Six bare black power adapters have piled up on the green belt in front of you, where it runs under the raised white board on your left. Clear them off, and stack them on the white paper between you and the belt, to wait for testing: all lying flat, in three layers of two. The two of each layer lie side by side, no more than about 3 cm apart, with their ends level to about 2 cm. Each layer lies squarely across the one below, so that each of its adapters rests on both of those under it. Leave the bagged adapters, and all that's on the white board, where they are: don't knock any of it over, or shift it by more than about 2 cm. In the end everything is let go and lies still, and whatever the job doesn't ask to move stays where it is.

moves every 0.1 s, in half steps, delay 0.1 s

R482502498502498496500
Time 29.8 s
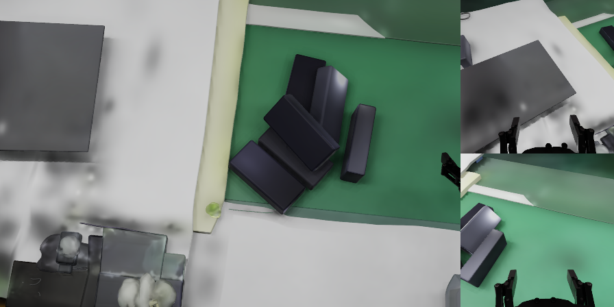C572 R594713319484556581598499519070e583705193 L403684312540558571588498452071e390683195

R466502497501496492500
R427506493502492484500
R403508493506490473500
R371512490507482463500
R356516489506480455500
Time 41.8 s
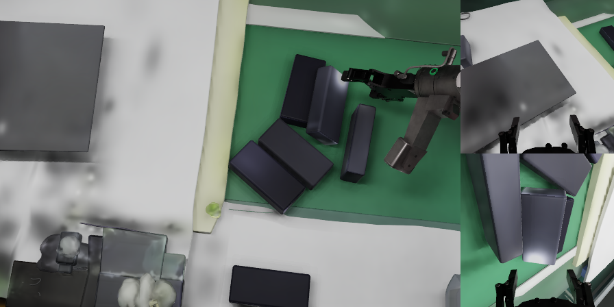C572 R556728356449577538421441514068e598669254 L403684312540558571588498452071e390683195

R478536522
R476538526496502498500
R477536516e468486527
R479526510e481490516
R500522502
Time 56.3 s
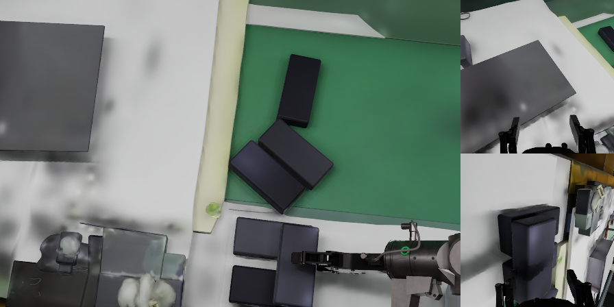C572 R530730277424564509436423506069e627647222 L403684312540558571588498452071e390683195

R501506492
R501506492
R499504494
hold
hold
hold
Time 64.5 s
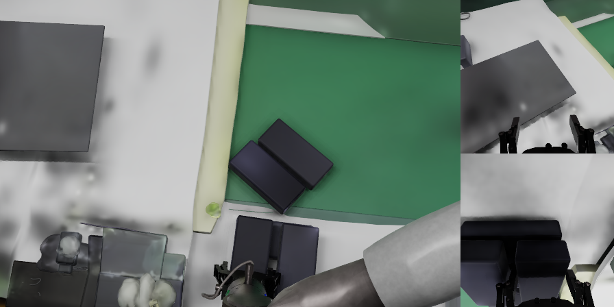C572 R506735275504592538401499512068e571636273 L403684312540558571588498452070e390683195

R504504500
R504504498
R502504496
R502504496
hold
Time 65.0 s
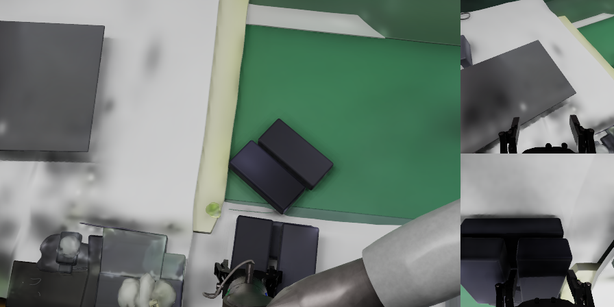C572 R506735275504592539401500512069e570635273 L403684312540558571588498452070e390683195

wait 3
R500492500
R500484500
R500468502e492458499
R500460502e490446497
R501456534502490500500
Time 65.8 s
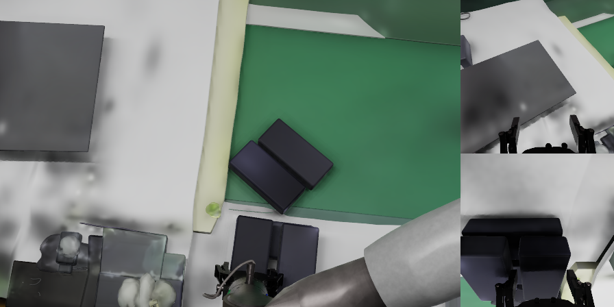C572 R507732274505593537401500513069e571631273 L403684312540558571588498452070e390683195

R501460558500482500500
R509466598500474500460
R511474619500464500460e548456477
R519482637500458500463e542466480
R519486639500454500482
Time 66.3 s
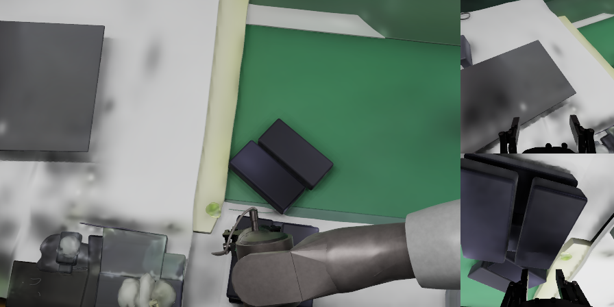C572 R507726293494594534401500485032e578621269 L403684312540558571588498452070e390683195

R521492641502454500493
R521498637504452502500
R523506634506454501500e505536508
R522516630506456501500e491550515
R514528611504466504500
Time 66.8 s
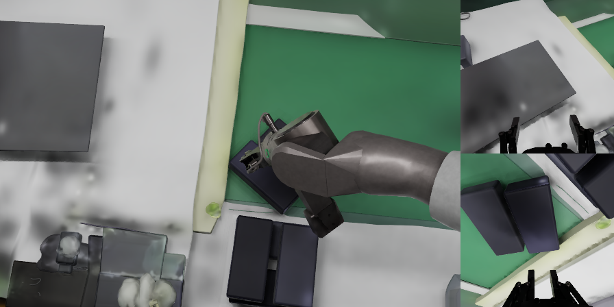C572 R510726330475592529422499437021e580624269 L403684312540558571588498452070e390683195

R513534597504474502500
R510538561502480500500
R510538537502488500500
R503524514e494530503
R502510504e504518500
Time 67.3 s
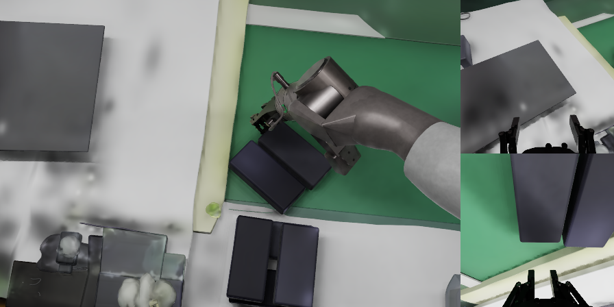C572 R512734344470592527434500425021e574632272 L403684312540558571588498452070e390683195

hold
R502498504
R502498504
hold
hold
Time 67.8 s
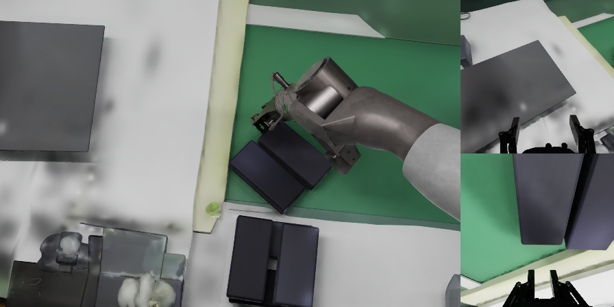C572 R512734344470591527433500425021e574634272 L403684312540558571588498452070e390683195

hold
R502514500
R502528500
R500542498
R500546498
R503544494
R507538491e508534497
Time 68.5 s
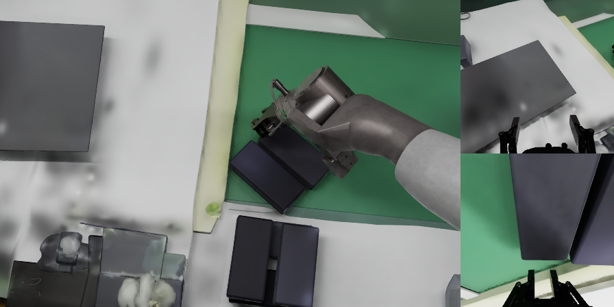C572 R512742344470591527433500426021e574639272 L403684312540558571588498452070e390683195

R516522482e528520493
R524508474
R531502469
R535504467
R537504466
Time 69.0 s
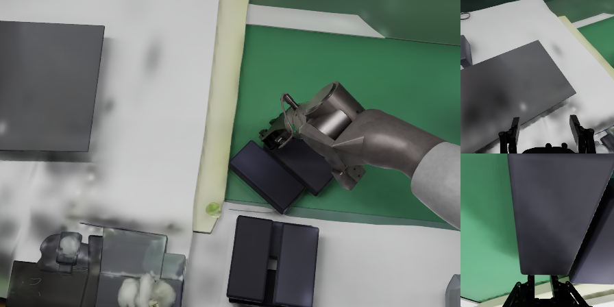C572 R517744339469591528433500426020e581641270 L403684312540558571588498452070e390683195

R537506466
R530502473
R524502478
R513480487
R506458495
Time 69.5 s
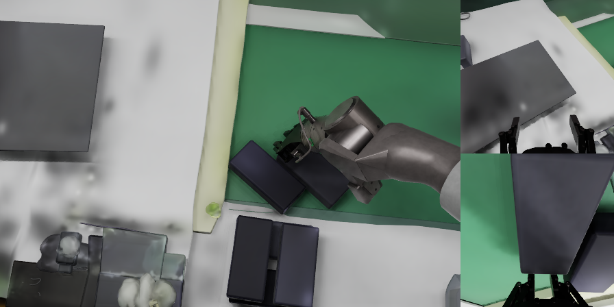C572 R523744334469591527433500426020e587638268 L403684312540558571588498452070e390683195

R498450504
R495452507
R496472502
R496488500
R498496498
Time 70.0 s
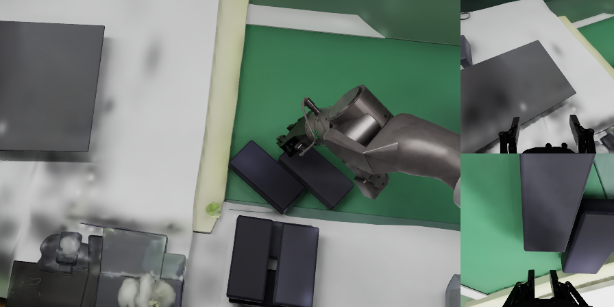C572 R523735335470591527433500426020e589633267 L403684312540558571588498452070e390683195

hold
hold
hold
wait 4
R493494491500502496500
R486488481501502494500
